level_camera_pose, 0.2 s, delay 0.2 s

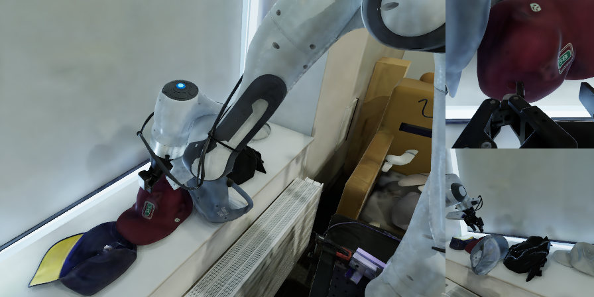R -183 514 591, -28 93 24, -65 0 -76, 65. Camera 661, 0 55 83, 100 0 0
R454628398472593524435500424065

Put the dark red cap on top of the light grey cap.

R451643400471593524435499424066
